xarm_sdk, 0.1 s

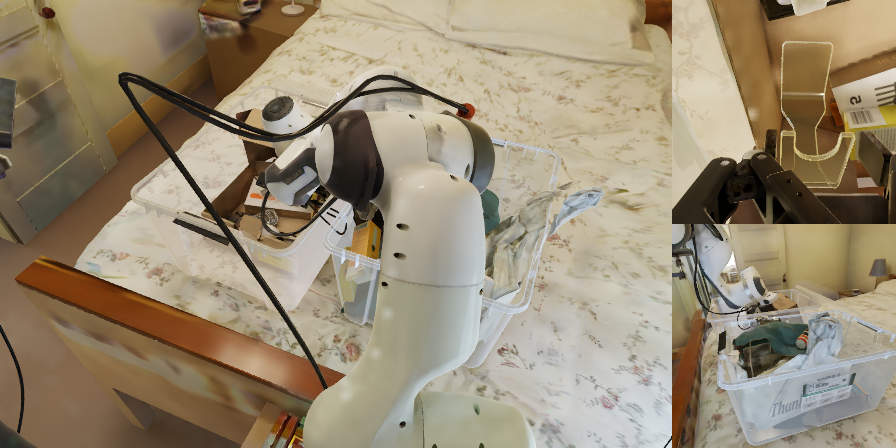R 567 430 42, 34 -5 -94, 14 99 0, 63. Camera -207 2 864, 62 30 -72, 43 -90 0
arm.set_servo_cartesian([567.3, 429.8, 41.6, -179.7, 20.0, 171.8])
arm.set_gripper_position(612)

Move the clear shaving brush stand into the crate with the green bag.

arm.set_servo_cartesian([564.6, 426.6, 42.4, -179.7, 20.0, 171.8])
arm.set_gripper_position(220)
